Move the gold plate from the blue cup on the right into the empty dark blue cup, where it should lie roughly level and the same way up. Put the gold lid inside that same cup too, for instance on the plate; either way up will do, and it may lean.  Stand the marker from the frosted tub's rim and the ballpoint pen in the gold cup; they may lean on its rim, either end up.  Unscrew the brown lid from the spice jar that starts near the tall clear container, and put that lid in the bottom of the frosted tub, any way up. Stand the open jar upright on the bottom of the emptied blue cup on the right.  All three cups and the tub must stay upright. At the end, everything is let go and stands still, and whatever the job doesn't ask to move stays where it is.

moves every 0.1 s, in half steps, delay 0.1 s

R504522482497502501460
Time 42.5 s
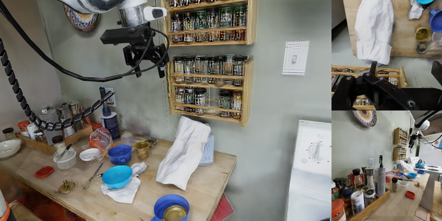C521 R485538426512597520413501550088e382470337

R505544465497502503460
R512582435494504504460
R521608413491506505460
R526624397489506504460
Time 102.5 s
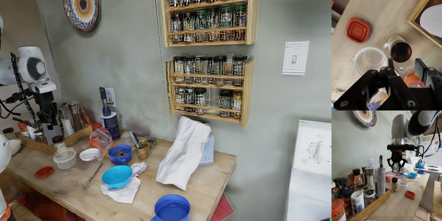C521 R362595473500600500495500600040e379472368

R499500502
hold
R499496497
R500496496
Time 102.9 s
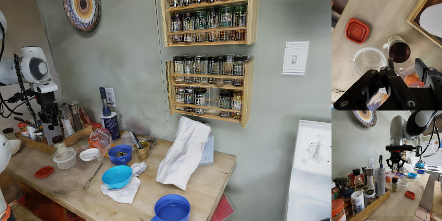C521 R362595474500600500495500600040e379473370

R500496496
R500496496
R500496496
R500496496
R500496496
R497524497501500498524
R497552497501500498524
R496572498500500500522
R494584504502500501513
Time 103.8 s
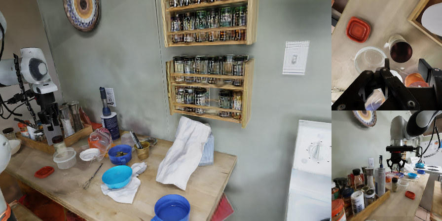C521 R362598472501600499495501600060e379473371

R494584508
R495578511
R494558513
R496538514
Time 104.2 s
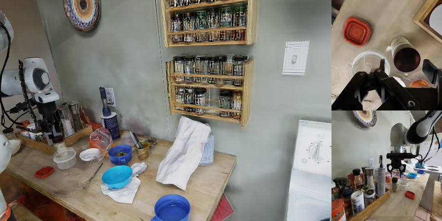C521 R362608472501600498495502600065e380475376

R496522514
R498514514505502503500
R499512513505502503500
R498514508
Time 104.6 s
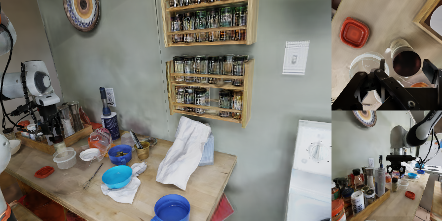C521 R362609473501600499495501600065e380476378

R498512504
R499508502
hold
hold
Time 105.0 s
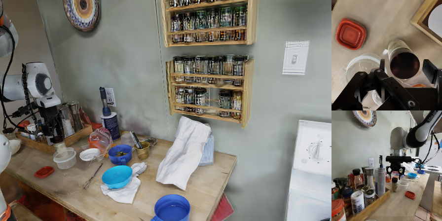C521 R362611473500600500496500600065e381476379

hold
hold
R500498500500500500460
R500498500500500500460
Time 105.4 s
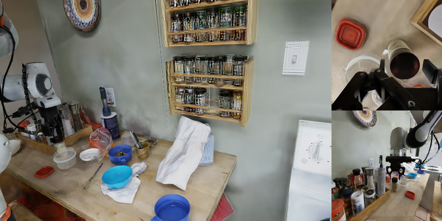C521 R362611473500600500496500600062e381476379

R500498500500500500460
R500498500500500500460
R500498500500500500460
R500498500500500500460
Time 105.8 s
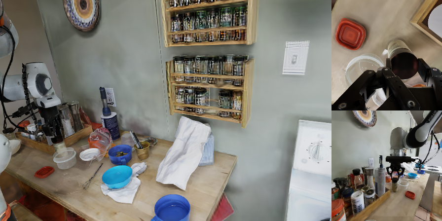C521 R362611473500600500496500600047e381476379

R500506500500500500460
R500512500
R500516500
R500518500
R500518500500478500490
R501518498500458500490
R501518498499418502490
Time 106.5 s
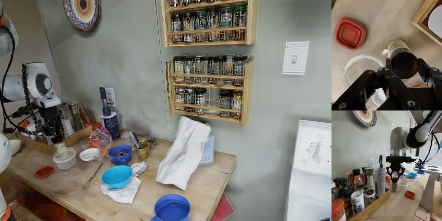C521 R362611474501600501484500599047e381476379

R499518497497390501490
R500518496497370501490
R503518497497362501490
R503518497497358501490
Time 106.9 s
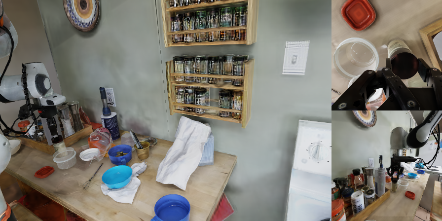C521 R361611473501600501436500577047e381476379

R503518497497356501490
R503518497497356501490
R503518497497356501490
R502520496497356503490
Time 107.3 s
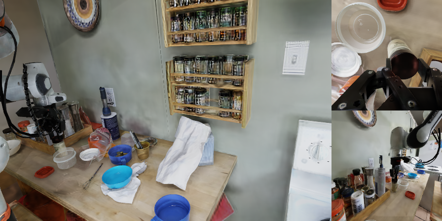C521 R361611474501600501401501515047e382476379

R502520496497356503490
R501518498498376504490
R499518497498398504490
R499510497498434504490
